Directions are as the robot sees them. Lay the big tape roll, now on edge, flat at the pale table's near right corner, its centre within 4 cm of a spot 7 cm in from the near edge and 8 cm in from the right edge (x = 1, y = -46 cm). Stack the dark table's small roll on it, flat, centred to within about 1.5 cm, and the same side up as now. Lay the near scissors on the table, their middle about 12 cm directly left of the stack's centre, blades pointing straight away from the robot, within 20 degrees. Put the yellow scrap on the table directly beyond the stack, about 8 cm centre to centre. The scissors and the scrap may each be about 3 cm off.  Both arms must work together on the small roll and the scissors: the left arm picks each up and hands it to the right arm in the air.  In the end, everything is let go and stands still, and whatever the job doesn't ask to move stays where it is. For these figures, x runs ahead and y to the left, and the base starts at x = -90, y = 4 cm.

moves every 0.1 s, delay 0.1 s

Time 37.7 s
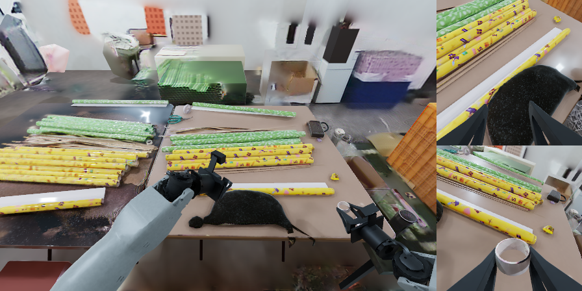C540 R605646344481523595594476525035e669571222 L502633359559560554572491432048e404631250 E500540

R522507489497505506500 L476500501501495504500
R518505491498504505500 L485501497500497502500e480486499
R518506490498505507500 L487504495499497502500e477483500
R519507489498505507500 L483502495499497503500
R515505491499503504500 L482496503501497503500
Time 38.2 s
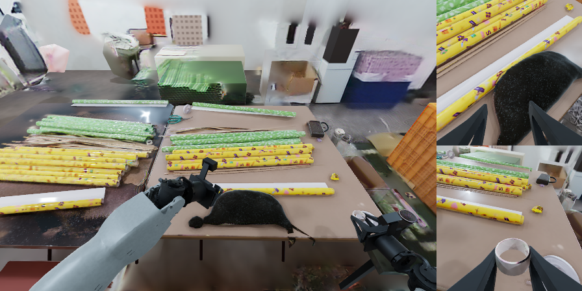C540 R614649339486525596598490516035e670567218 L491634359550563559579495438048e395625247 E500540

R512504493499503503500 L491498499501498502500e483484503
R510503494499503504500 L494501497e481481505
R509503494499502503500 L492499498500500502500
R509503495499502502500 L487494505501497502500
R509503496499502502500 L493496501e486483506
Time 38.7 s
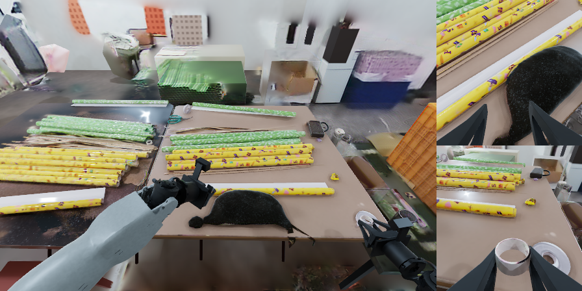C540 R619651336489526596599496512035e671565217 L486634359546565561581499441048e388619248 E500540

R509502496499502503500 L496500497500499501500e482478507
R509503495499502503500 L492498499
R508502496 L489492506502498502500
R504501497 L497495502
R502500498 Le494491504
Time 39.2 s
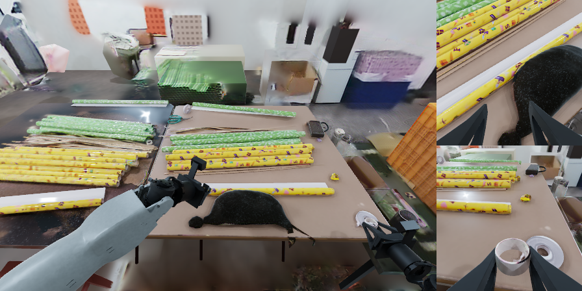C540 R621652335490526596599500510035e671563216 L484634359544565562582499443048e384614249 E500540

R502500499 Le494491504
R502500499 L499496501
L497495503
hold
L502502498
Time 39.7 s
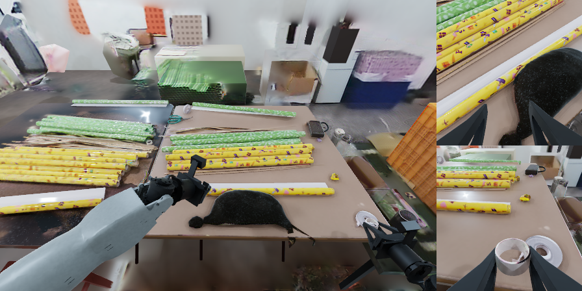C540 R622652335490526596599500510035e671563216 L485634359544565562582499442048e383612250 E500540

hold
hold
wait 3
R506504507 L496501499500497500500
R511507514 L492502499500494500500
R518510521 L489505496499492499500e493495494
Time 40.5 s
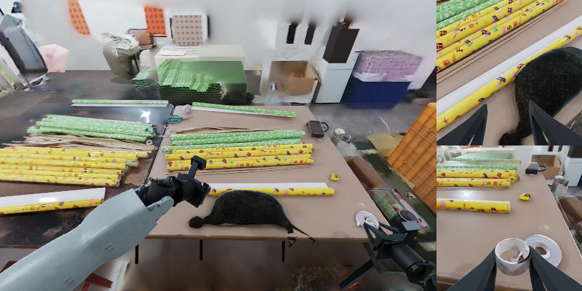C540 R625654336491527596600500510035e671564217 L483634359541565564584500446048e382612249 E500540

R516510525 L486508495499490499500e491493494
R516509526 L482507495499489501500
R514508523 L482505497500489501500
R509509517 L485507495499489499500
R505510512 L485509494499489499500e496499492
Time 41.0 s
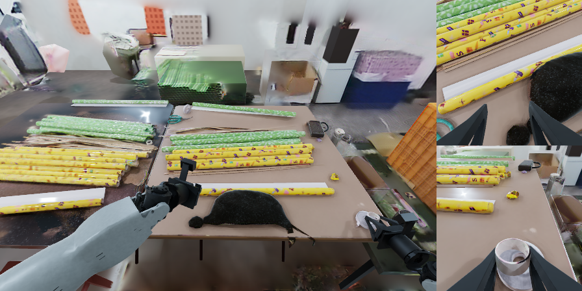C540 R633659345491527596600499510035e669570220 L474636358527565571593500464048e380612246 E500540

R502511508 L486510493499489500500e496498493
R500512505 L484507495499489500500
R498511503 L482503498500488500500
R497510502 L484506496499488500500
R497506502500501500530 L486509494499489499500
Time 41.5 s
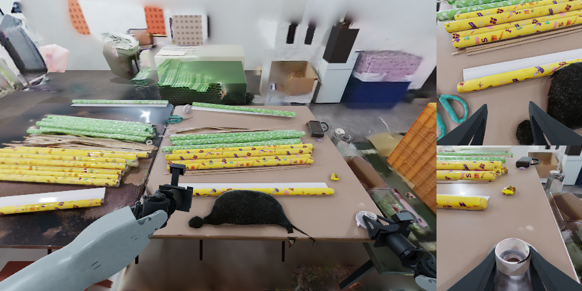C540 R634664348491526596600500510035e668574222 L466638357513565575599500483048e380613242 E500540

R498502501500500500530 L486509494499489499500
R498492500500500500519 L486508494499489499500
R498482499 L486507496499489499500e521529480
R499472500 L486507496499489499500e569573454
R501468503 L487513492498487499500e600590443
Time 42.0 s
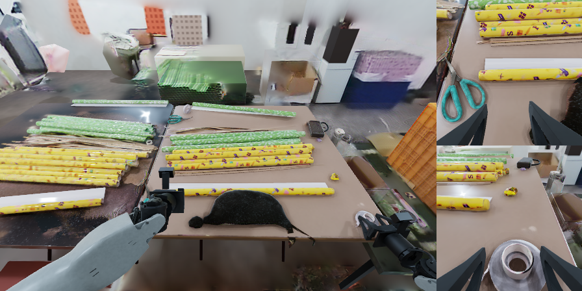C540 R633661346491527596600500510064e669572221 L456638356497564577600501503048e385620236 E500540

R501471513494501499500 L484520488497484499500e616590440
R499478519488503499500 L474522487497481499500e627585439
R497484525485503499500 L465522487497477499500e634577441
R494488528484503500500 L458524485496474499500e640569445
R493491530484504500500 L456528483495471499500e647562449
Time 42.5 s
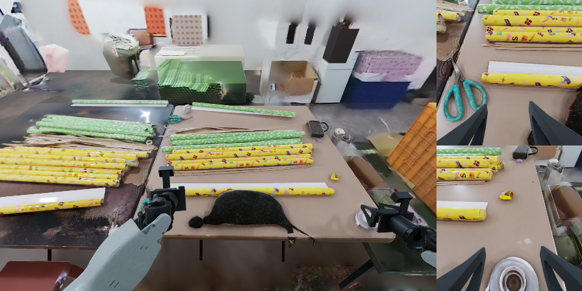C540 R633652354496549587600500504064e670568223 L457638356492562578599499511048e406638227 E500540

R491492531485503500500 L453532482494469499500e650554454
R492494532485503500500 L452534481494468499500e652545460
R493496533484503500500 L452535481493466499500e653537467
R492498535486501500500 L452539481493469499500e639528472
R490499538488500500500e482531534 L454542482493471499500e625521477
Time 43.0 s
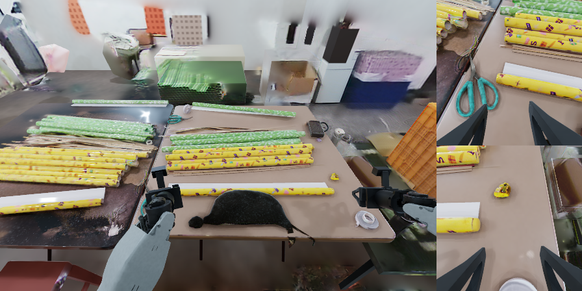C540 R632652368501572569600499499064e665576235 L449640357479561576596499528048e430648221 E500540

R491503537487500501500e478532537 L456546485493476499500e604515481
R489509533487500502500 L461549489493481499500e583510485
R490511519491499501500 L471544490493486498500e565506489
R491504519494499501500 L481539494494491498500e545503494
R495502520493500500500 L492530499496496498500e525501498
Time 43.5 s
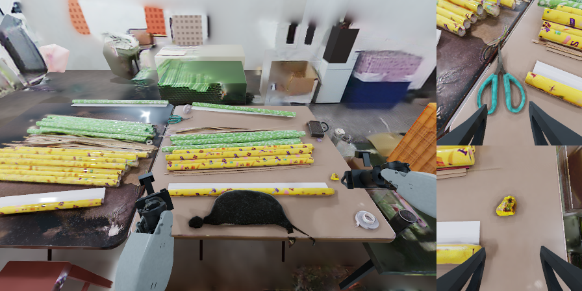C540 R629654381500583555600501499064e658586249 L437649356465564568589500546048e451652217 E500540

R499500523493501499500 L499519503
R493499517496499500500e490497523 L498509503
R492498514497499501500e493493520 L497507503
R497496513496500500500 L497507503
R502493515 L497506503e505500502
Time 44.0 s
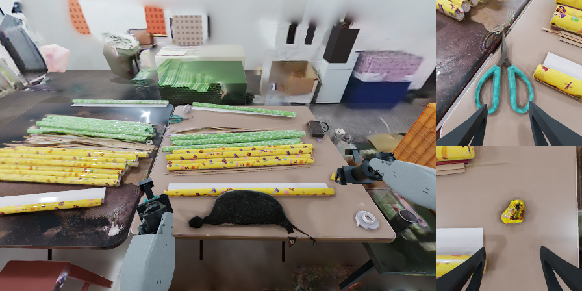C540 R629658387501590544600500499064e653587259 L436657356465567565588499548048e457653217 E500540

R497495513498500500500 L497505503e507500501
R496500509497499500500e494492515 L498505502
R496501509497500500500e495489516 L500506502
R497495512498500500500 L499506502
R498490512 L499504501
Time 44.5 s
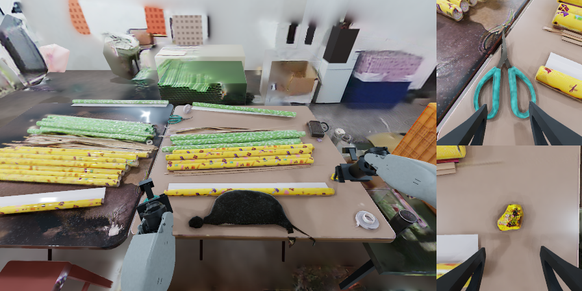C540 R629660390501592539600500498064e650585264 L435659358465567566588500547048e457653218 E500540

R497491508 L499502501
R498498502
hold
hold
L499502500
hold
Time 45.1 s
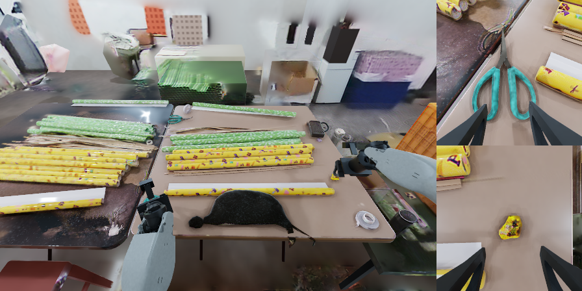C540 R628656392501591541600500498064e649585266 L435660358465567565588500547048e457653218 E500540

hold
hold
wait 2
R500503503500505500500 L496504503500499501507
R499507505500511501500 L493509507500498501507
R496513506500514501500 L492511509500499500506
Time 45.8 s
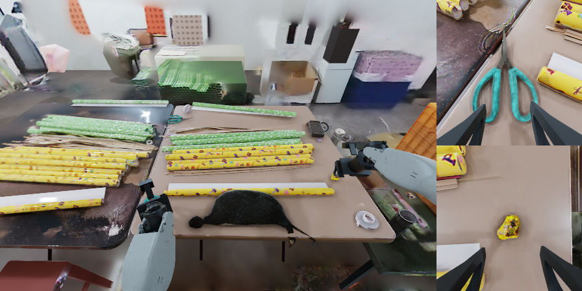C540 R629658393504591540600499491064e648586268 L434662359464567565587500549054e457653219 E500540

R495516506500515501500e489506511 L493510509
R495516506499512501500e490503512 L493509507
R498511508500508500500 L494509506e500499506
R501508511501504500500 L495509506e502499505
R501511510 L496509506
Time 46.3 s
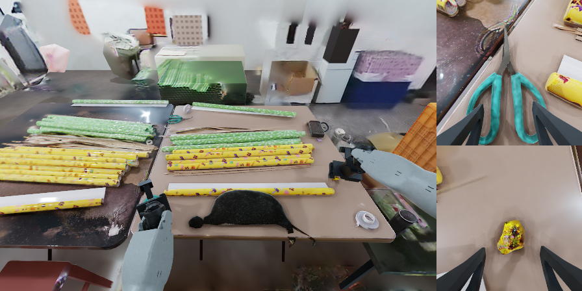C540 R628665396511592538596500473064e643589272 L430666363463567565587501549056e456652221 E500540

R501511507 L499507506
R501509505 L499505504
R500504503501500500494e499495504 L500503502500499500494
R501500501501500500494e501494503 L500501501500499500494
R502497501500501500488 L501501500500500500488
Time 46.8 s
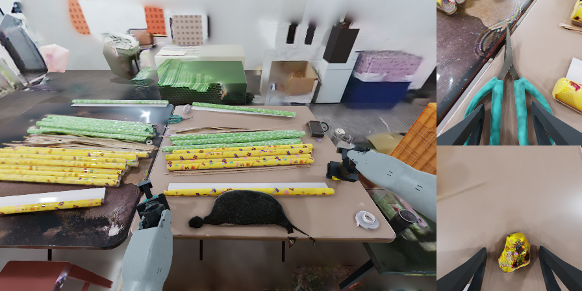C540 R627669398511592539597500474057e641590274 L429669365463567565587500550051e455652223 E500540

R502500500500501500488 L501500500500500500488
R502500500500501500488 L501500500499500500488
R502499500500500500488 L501500500499500500488
R501499500500500500488 L501500500500500500494
R501500500500501500488 L500500500500500500488
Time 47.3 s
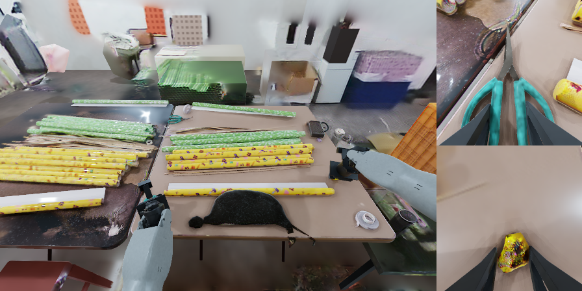C540 R627669398511592538596500474033e641589275 L429669365463567565587501550039e455652223 E500540

R501500500500500500488 L500500500500500500494
R501500500500500500488 L500500500500500500494
R500500500500500500494 L500500500500500500494
R500500500500500500494 L500500500500500500504
R500495499500500500494 L500490500
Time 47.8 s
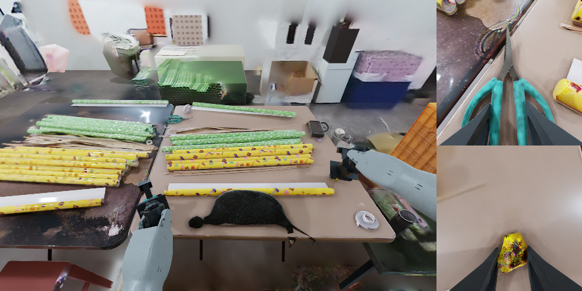C540 R628669398511592538596500473032e641589274 L429669365463567565587501550039e456652223 E500540

R501489498500500500504 L500479500
R501481498 L503467500
R501477498 L504459503
R501475499 L506459503
R501476500e510483498 L508463503
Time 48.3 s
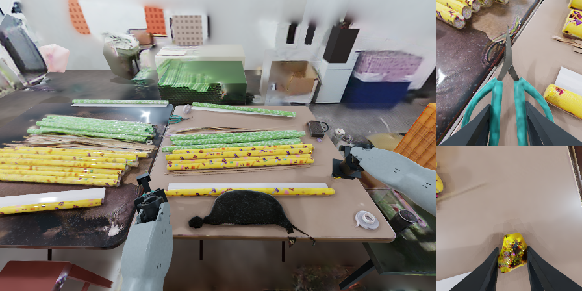C540 R628662397511592538596500473032e643587273 L430656364462567564587502549039e458652226 E500540

R501485500e507487500 L505477502
R502489503 L502489502
R501495502 L501497501
L501498500
hold
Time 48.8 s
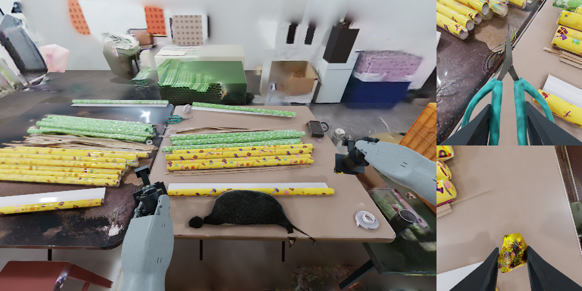C540 R628658397510592539596501473032e645583273 L431651365463567564587501550039e460652228 E500540

hold
L500498500
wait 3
R502500491
R504500482
R509501473
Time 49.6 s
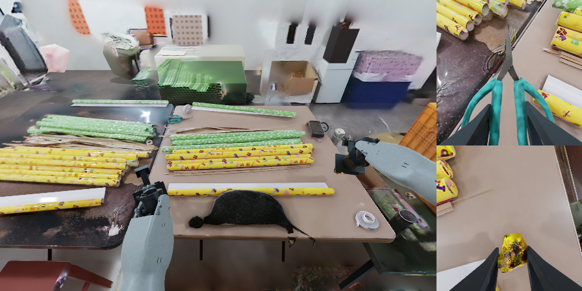C540 R627657394510591539597500474032e648582270 L431650365463567564587500550039e460652228 E500540

R512503467
R513503465
R511502465
R510502467
R510502467
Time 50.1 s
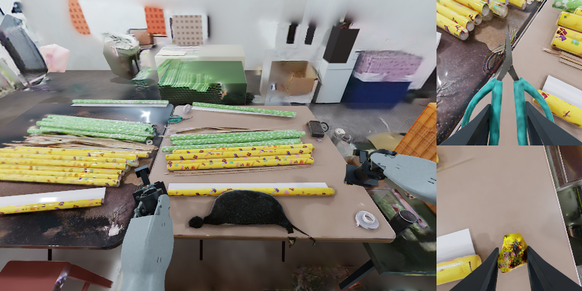C540 R632657379511591539596500473032e656579258 L431650365463567564587500550039e459652228 E500540

R509506471
R508509475
R504514482 L509494502503504503500
R501516486 L517489503505509505500
R499518492 L522485503507513508500
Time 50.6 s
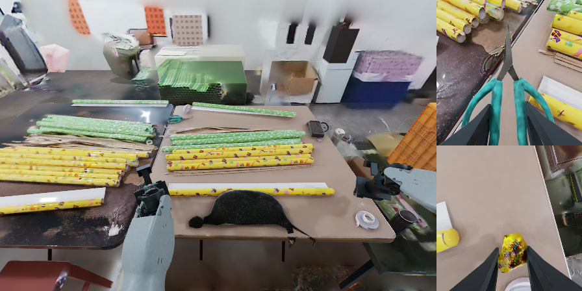C540 R636661369511591539596500472032e661577250 L435649366465564568589500546039e457652227 E500540

R498519494 L520483502508513510500
R499516497 L521483502508513510500e466498489
R498513498 L524484502508512509500e468496492
R497507499500500501527 L527487502507511508500
R497503500500500501527 L529490502507511507500
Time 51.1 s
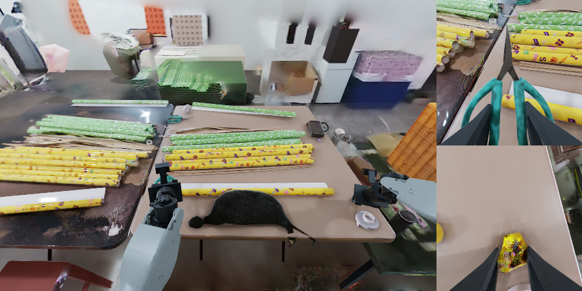C540 R636668366511592539596500473041e661578249 L452640367477548584597509522039e441651222 E500540

R498491501500500500517 L527492503506508507500
R499480502 L528493502505507506500
R496471503 L531495502505507505500
R497463505 L532495503505507505500
R489463506503500502500 L531496504505507505500
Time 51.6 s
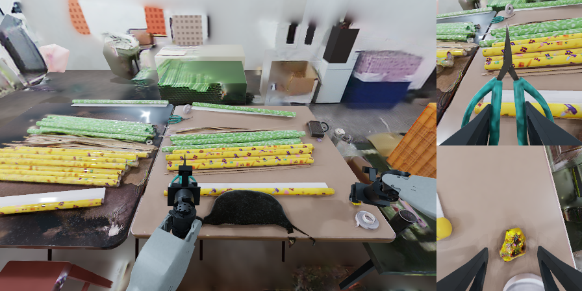C540 R634660366512592538596499473058e662576248 L469638367486539591598516509039e435650223 E500540

R480469505504500504500 L529496504505506505500
R473477504504501504500 L529496504505506505500
R470481503504501504500 L531497504504506505500e493497513
R467483503505500504500 L531496504504507505500e493496514
R466483503505500504500 L529495505505506505500
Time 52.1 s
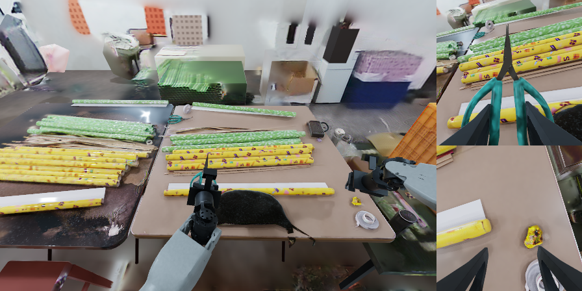C540 R623649368507589544596507471058e662574248 L487638367496531595597524496039e433649227 E500540

R466482504505501505500 L528495505506506505500
R465482505505500505500 L530496504505506504500
R465483504505500504500 L532496504505507504500
R465483504505501504500 L532495505505506505500
R464483504505500505500 L532495505505506505500
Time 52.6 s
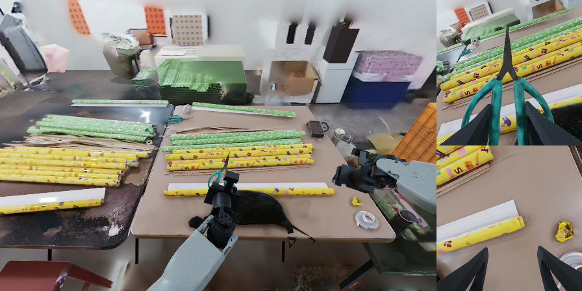C540 R608640369503585552594515470058e661575250 L503636368505523597594532487039e433648233 E500540

R464483504505500505500 L532494505505507504500
R465483504505500504500 L532495505505507504500
R464482504505500504500 L533495504505506505500
R464482504504500505496 L532495504505506504500
R464482504504500505500 L532494504505506503500
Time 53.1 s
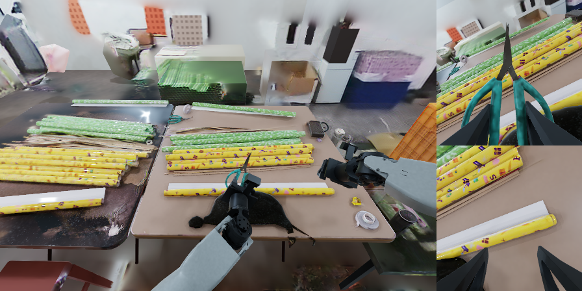C540 R591633371498581559592524470056e659577254 L520636368516517597589540478039e435647240 E500540

R465482504505501504500 L525494505505505503500
R464483503505501504500 L520495505504504503500
R464483503505500505500 L513496504503502502500
R464482504505500505500 L508496503
R465482504505500504500 L504497502
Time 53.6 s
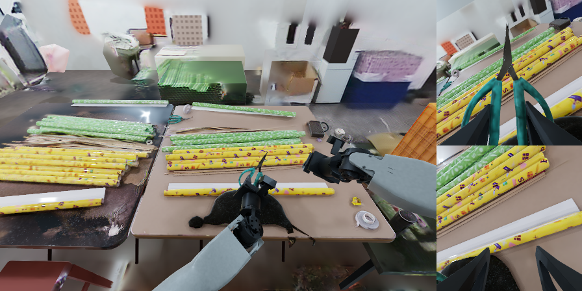C540 R576625372494575566589533470054e655580260 L529635369522513597586544475039e437646245 E500540

R464482504505500504500 L501498502
R463482503505500504500 L500498502
R464482504505500504500 L500498502
R463485505505500505500 L500498501
R463488505505500505500 L500498501
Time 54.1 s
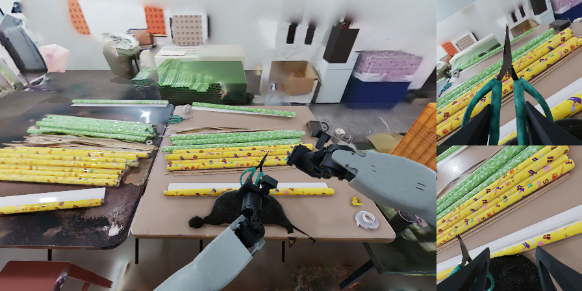C540 R560617375491569572586542472054e650583267 L530635369522513597586544475039e438646245 E500540

R475494503503499503500
R478501503
R480504505
R479504506
R483501504e492492515
